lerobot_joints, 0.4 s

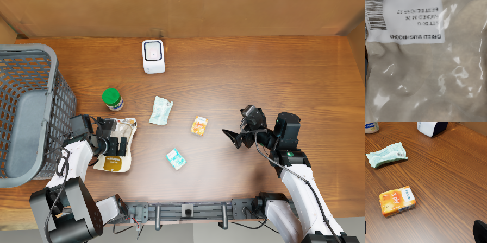R joints -5 61 27 -8 -42 -32, 288 -160 150, 62 62 -48, 71 -71 0, 96. L joints 19 83 36 -33 15 23, 246 280 31, 25 -19 -95, -10 -98 17, 96. Camera 37 40 896, 32 -3 -95, -3 -100 2
{"right_j1.pos": -4.8, "right_j2.pos": 60.7, "right_j3.pos": 27.0, "right_j4.pos": -8.5, "right_j5.pos": -42.5, "right_j6.pos": -31.7, "right_grip.pos": 97, "left_j1.pos": 19.3, "left_j2.pos": 82.7, "left_j3.pos": 36.4, "left_j4.pos": -33.1, "left_j5.pos": 15.3, "left_j6.pos": 23.3, "left_grip.pos": 97}

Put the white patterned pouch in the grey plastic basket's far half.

{"right_j1.pos": -4.8, "right_j2.pos": 60.7, "right_j3.pos": 27.0, "right_j4.pos": -8.5, "right_j5.pos": -42.5, "right_j6.pos": -31.7, "right_grip.pos": 98, "left_j1.pos": 21.0, "left_j2.pos": 72.3, "left_j3.pos": 45.3, "left_j4.pos": -51.7, "left_j5.pos": 15.5, "left_j6.pos": 24.6, "left_grip.pos": 92}
